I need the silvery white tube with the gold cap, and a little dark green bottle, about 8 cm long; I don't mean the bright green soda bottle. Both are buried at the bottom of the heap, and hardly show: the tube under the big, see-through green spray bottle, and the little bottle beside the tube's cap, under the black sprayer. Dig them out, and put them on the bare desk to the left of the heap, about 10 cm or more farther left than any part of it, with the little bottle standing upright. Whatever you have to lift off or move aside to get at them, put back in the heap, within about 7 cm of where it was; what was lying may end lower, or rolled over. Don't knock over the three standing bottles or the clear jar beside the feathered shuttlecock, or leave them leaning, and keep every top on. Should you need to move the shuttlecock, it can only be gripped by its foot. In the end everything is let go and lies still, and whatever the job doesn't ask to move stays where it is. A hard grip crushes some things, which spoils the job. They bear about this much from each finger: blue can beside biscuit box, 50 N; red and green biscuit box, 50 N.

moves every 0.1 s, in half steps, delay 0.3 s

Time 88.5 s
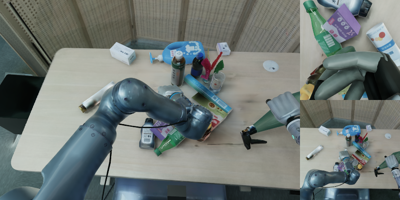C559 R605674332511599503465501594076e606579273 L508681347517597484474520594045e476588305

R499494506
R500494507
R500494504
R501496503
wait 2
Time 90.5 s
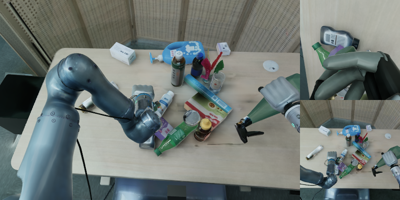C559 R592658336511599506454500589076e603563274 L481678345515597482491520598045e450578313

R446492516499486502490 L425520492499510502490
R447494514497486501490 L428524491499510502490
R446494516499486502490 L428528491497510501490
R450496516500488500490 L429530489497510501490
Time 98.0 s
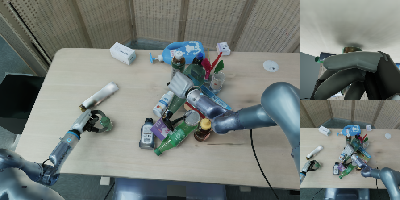C559 R521687370508599510422500562093e563596298 L434700341587549507486509599046e399614277

hold
hold
hold
hold
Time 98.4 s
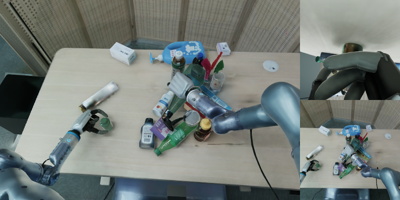C559 R521687370508599510422500562093e563596298 L434700341587549507486509599066e399614277

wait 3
R500484500 L493492500
R500470500 L485484498
R504442505 L471468498
R505424503 L460458496
R512420496501502503500 L457442497
R519426488501504506500 L462434497
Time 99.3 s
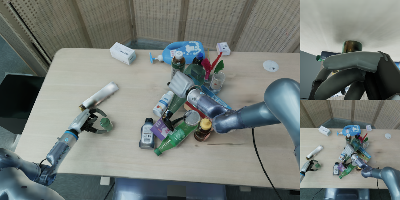C559 R521682369508599509421501562093e565590299 L431697340587549507487509599066e397610277

R530434481501504506500 L466420498
R540440478502506508500 L469410497
R548452476502508508500 L477420500
R549460474501510510500 L483434501
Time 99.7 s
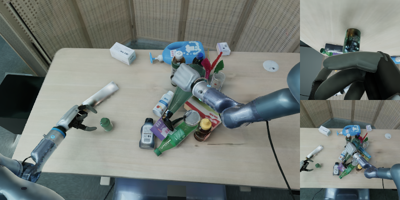C559 R524669367506599509422499563093e570579299 L424686340587549507487509599066e392600277

R552472473502510513500 L493464500
R556482474502512515500 L499488502
R559490473502512515500 L504500500
R560492471503512514500
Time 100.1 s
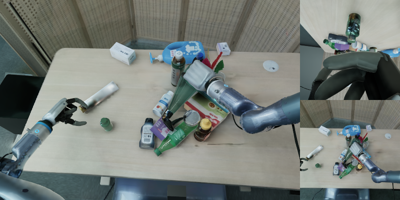C559 R535660360499600509427493568093e581572294 L419671339587550508486509599066e389586277

R560494471502514513500
R560494471501514514500
R562494472502512515500
R562494472502512515500
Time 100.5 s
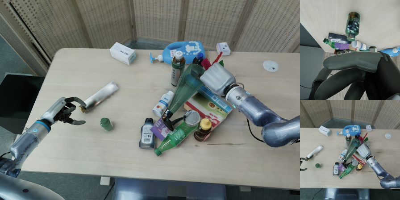C559 R545659354490599510434486573093e590572289 L419671339587549508486509599066e388585277

R560494471501512514500
R560492471502512513500
R561494470503514514500
R561494470502514515500
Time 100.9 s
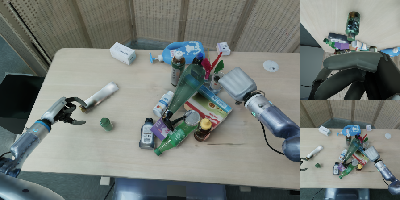C559 R559658347477597512444477580093e600574280 L420671339587549507487509599066e388585277

R561496470501512514500
R560494476503510511500
R538496484501506506500
R532496487502506504500
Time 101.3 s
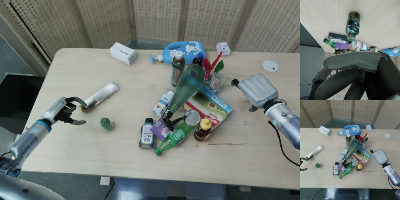C559 R571657341467593515455471585093e606574272 L420671339587549507487509599066e389585277

R529494487503506507500
R534496486501508506500
R527496491501506506500
R518496494
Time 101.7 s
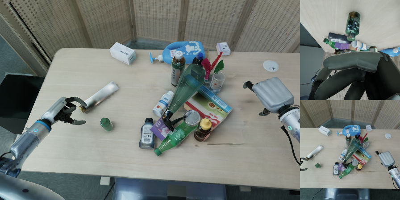C559 R577657337464591517461468586093e608574268 L420671339587549507487509599066e389585277

R515496495500502500500
R515496495501502503500
R515498495
R515498495502502501500
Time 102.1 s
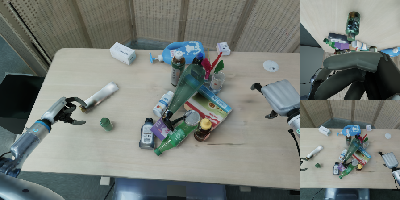C559 R581656335461590519465467588093e610574265 L420671339587549507487509599066e389585277

R515496495501502503500
R515498495
R510498499
R504498500
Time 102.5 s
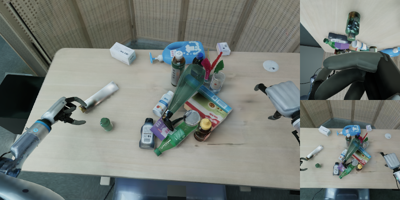C559 R583656334459589520467465588093e611574264 L420671339587549507487509599066e389585277

R502498501
R503498502
R503498502
hold
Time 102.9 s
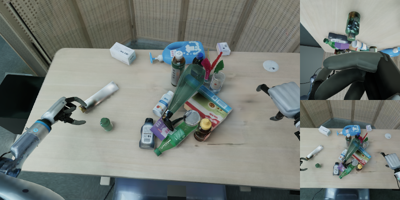C559 R585656333459589520468466588093e611574263 L420671339587549507487509599066e389585277

hold
hold
hold
hold
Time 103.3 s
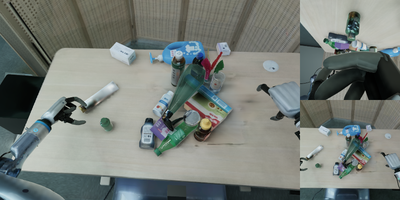C559 R585656334459589520468465588093e611574263 L420671339587549507487509599066e389585277

hold
hold
hold
hold
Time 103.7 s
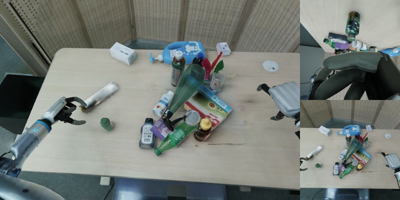C559 R585656334459589520468465588093e611574263 L420671339587549507487509599066e389585277

hold
hold
hold
hold
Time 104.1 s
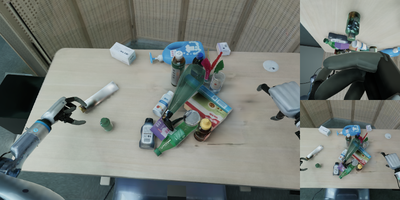C559 R585656334459589520468465588093e611574263 L420671339587549507487509599066e389585277

done
